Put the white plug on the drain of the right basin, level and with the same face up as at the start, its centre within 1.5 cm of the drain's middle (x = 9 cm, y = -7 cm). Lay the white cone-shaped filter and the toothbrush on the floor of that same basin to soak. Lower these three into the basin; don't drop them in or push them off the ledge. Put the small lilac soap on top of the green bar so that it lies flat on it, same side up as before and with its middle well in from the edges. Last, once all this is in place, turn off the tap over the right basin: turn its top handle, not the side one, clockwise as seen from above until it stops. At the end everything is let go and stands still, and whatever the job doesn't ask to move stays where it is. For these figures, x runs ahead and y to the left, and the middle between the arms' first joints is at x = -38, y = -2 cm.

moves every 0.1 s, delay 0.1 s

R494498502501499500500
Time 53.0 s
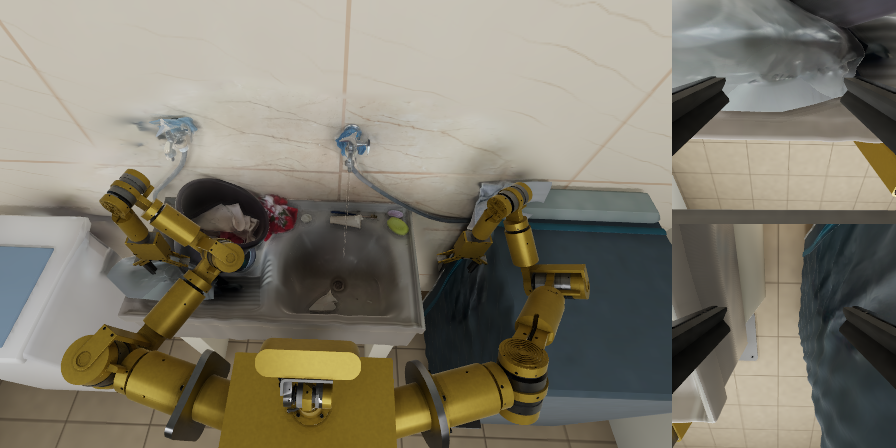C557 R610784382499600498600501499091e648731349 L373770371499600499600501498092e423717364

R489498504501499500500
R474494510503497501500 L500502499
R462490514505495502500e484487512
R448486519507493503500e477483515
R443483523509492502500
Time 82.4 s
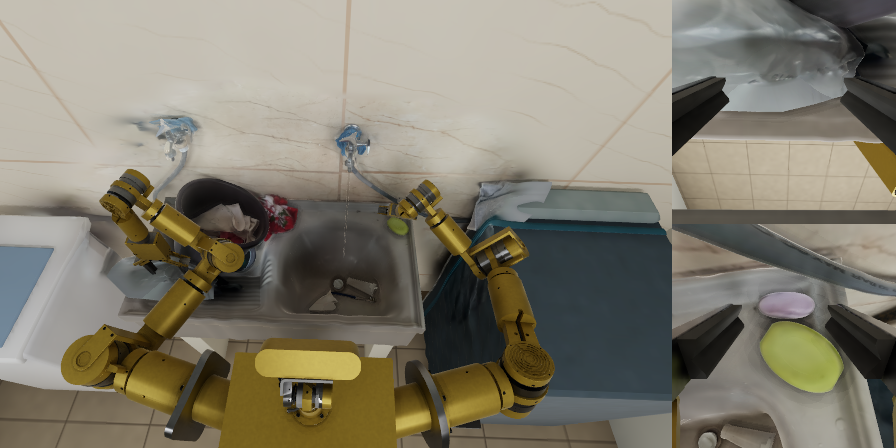C557 R566788447510584554598500482072e611728361 L374770371499600499600501499092e423717364

R502518509
R500513507
R499510505
R499506503
R499503501
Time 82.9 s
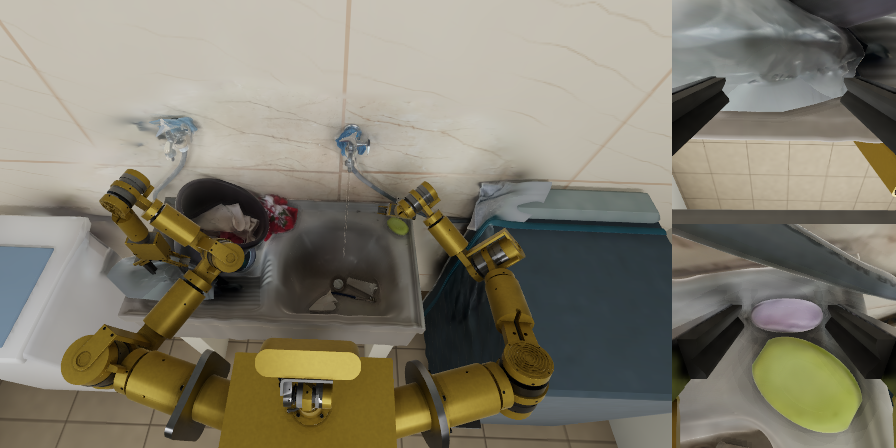C557 R566794451510584553598500481072e610730361 L374770371499600499600501499092e423717364

R500501501500500500460
R500500500500500500460
R500500500500500500460
R500500500500500500460
R500500500500500500460
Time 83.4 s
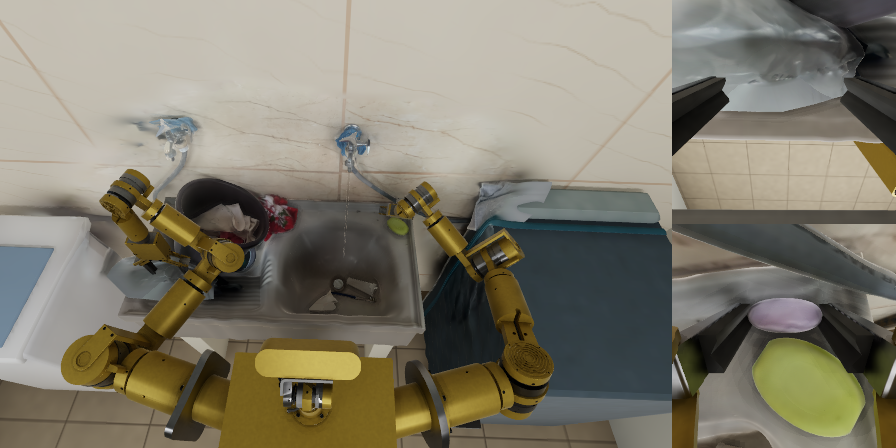C557 R566795451510584553598500482060e610731361 L374770371499600499600501499092e423717364

R500500500500500500460
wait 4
R500495499
R500490498
R500484498
R500480498
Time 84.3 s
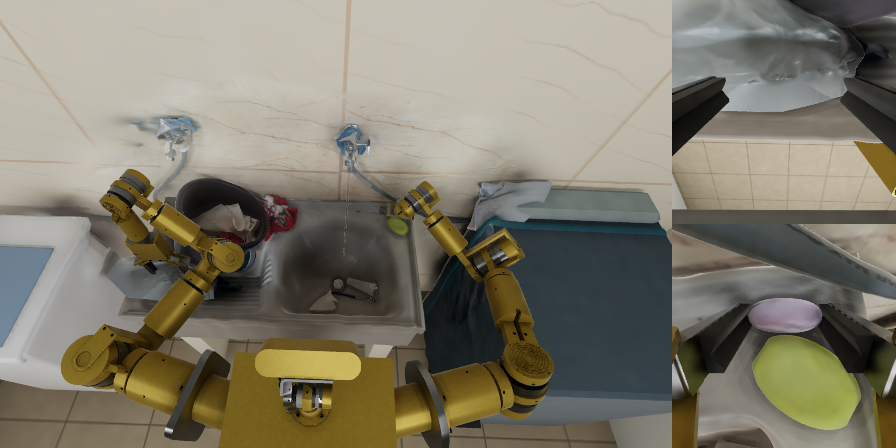C557 R566792450510584553598500482060e610730361 L374770371499600499600501499092e423717364

R501481492
R502485485
R504491477
R506494470
R505496476
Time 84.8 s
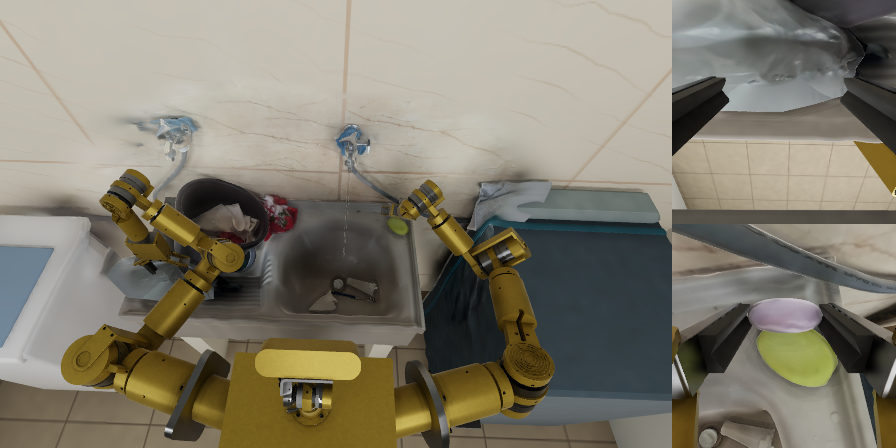C557 R566784440510584553598501481060e613728361 L374770371499600499600501499092e423717364

R504499484
R503500493
hold
hold
hold
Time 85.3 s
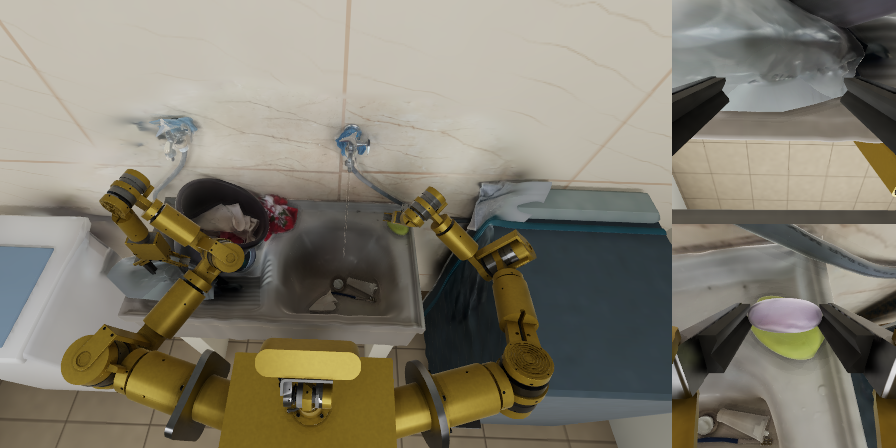C557 R568784436510584553598500481060e617729360 L374770371499600499600501499092e423717364

hold
R500504500
R501507499
R501509498
R501509499
R501506499500500500518
R501502500500500500518
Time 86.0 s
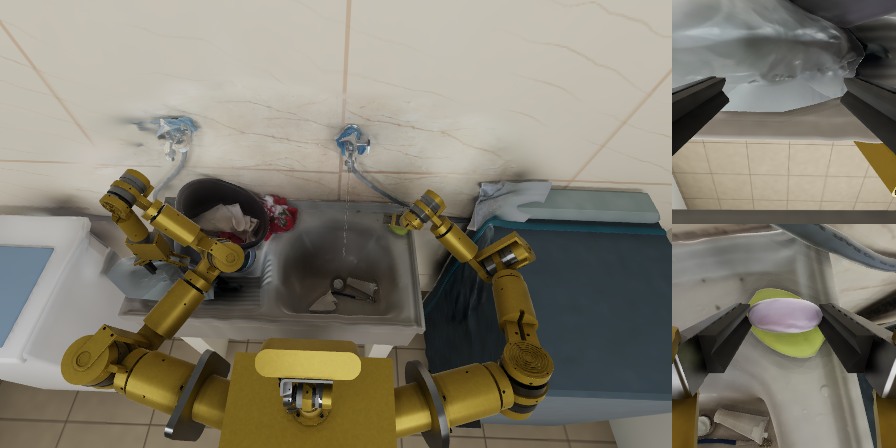C557 R568788435510584553598500482060e617731360 L374770371499600499600501499092e423717364

R500500500500500500516
R500500500500500500506
hold
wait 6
R500494498
R500488495
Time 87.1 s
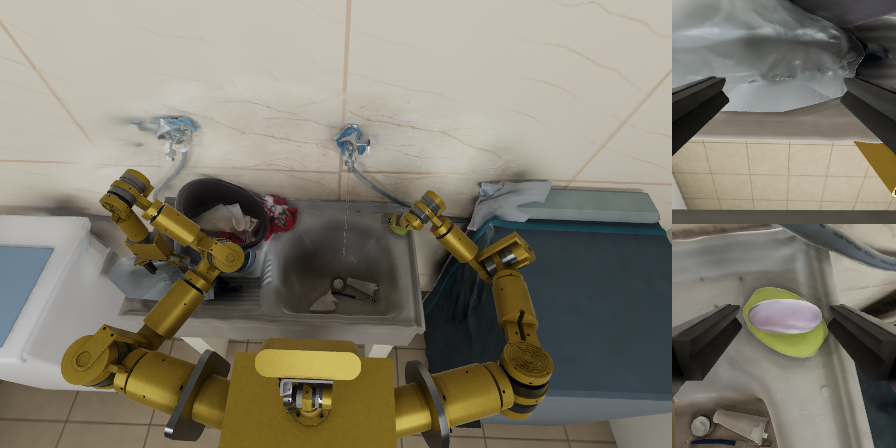C557 R568788435510584553598500482075e618730360 L374770371499600499600501499092e423717364

R496475490501498500500
R492464486502497500500
R482451480505492501484
R473443475508488502484
R471437476509486502475
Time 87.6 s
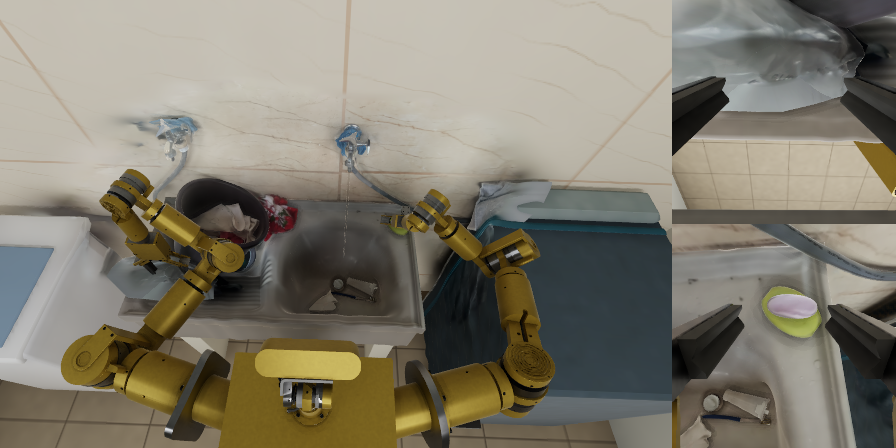C557 R561768425503581558600501492060e617722362 L374770371499600499600501499092e423717364

R471434477509486502486
R473430482509487502481
R474427486509487502488
R478425492508488502484
R480424495508488502491
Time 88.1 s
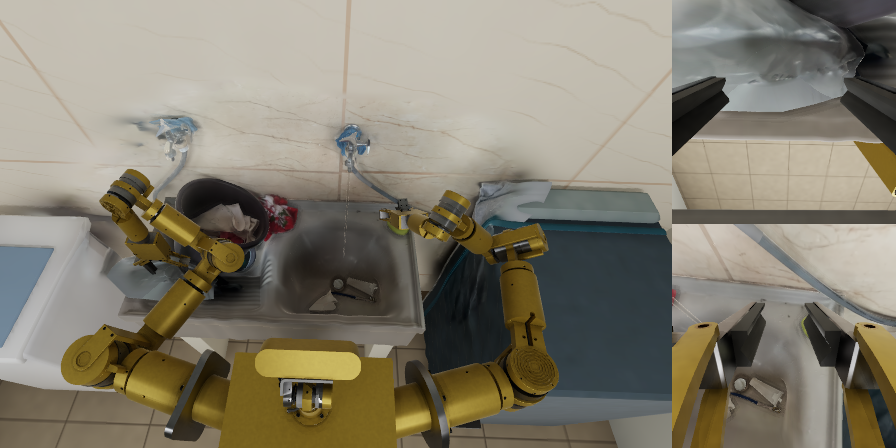C557 R547730416485571569598502519029e614704364 L374770371499600499600501499092e423717364

R481423498508489502486
R482424499507489502491
R482424498507489502486
R483423498507490503491
R483429499506490502491
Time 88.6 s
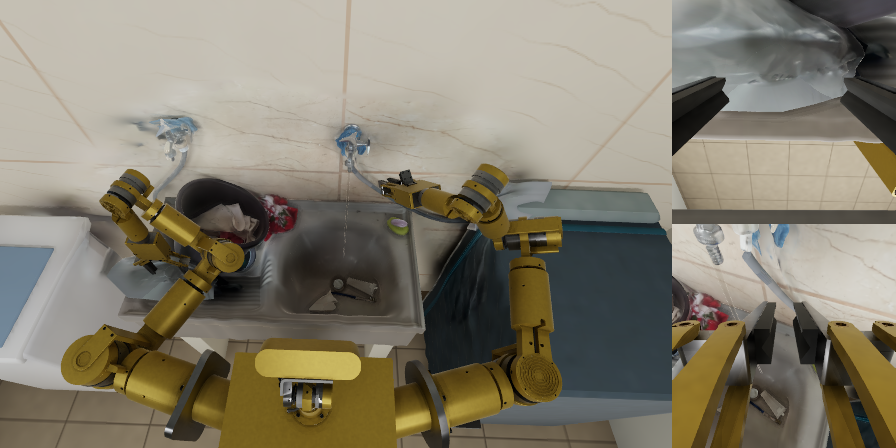C557 R538693416469562572592500539008e610685362 L374770371499600499600501499092e423717364

R483434501506491502500
R481455511504494502494
R479474520502496501500
R484492518
R490500513
